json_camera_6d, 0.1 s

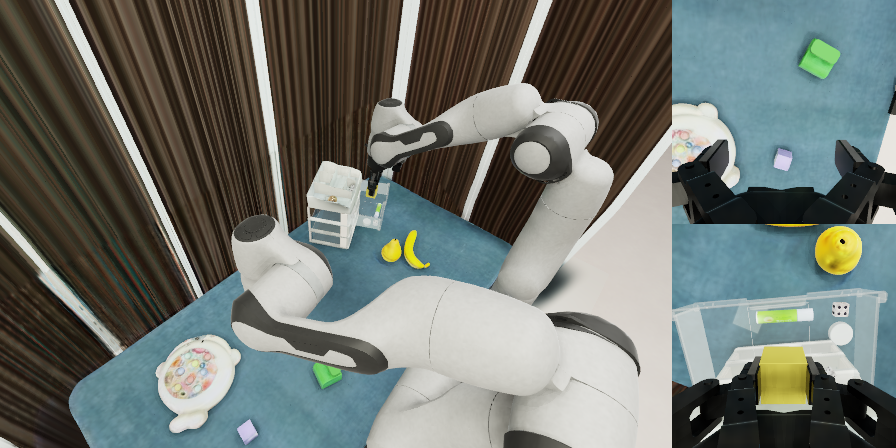R 132 -126 1262, -7 68 73, -33 67 -66, 31. L -133 236 809, 0 70 71, 82 41 -40, 85. Camera 1056, 0 -70 -72
{"right": {"position": [0.132, -0.126, 1.262], "rotation": [0.940, 0.289, -0.179, -0.333, 0.675, -0.659], "gripper": 0.031}, "left": {"position": [-0.133, 0.236, 0.809], "rotation": [0.575, -0.581, 0.576, 0.818, 0.411, -0.403], "gripper": 0.085}}

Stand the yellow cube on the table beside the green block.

{"right": {"position": [0.135, -0.128, 1.258], "rotation": [0.938, 0.290, -0.191, -0.342, 0.677, -0.652], "gripper": 0.000}, "left": {"position": [-0.133, 0.236, 0.809], "rotation": [0.575, -0.582, 0.575, 0.818, 0.410, -0.403], "gripper": 0.085}}
